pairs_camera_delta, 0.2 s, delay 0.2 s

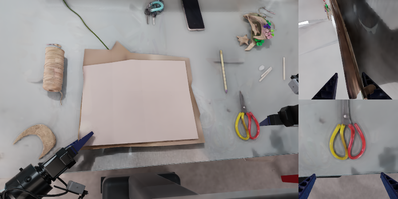R 408 77 652, -20 24 95, 98 0 20, 103. L -183 109 616, 66 -54 52, -50 21 84, 41. Camera 700, 20 -24 -95

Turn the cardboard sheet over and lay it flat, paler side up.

R: position x=+0 y=+0 z=+0 grip=+1 | L: position x=+0 y=+0 z=+0 rotation rx=+0.0 ry=+0.4 rz=-0.1 grip=+3
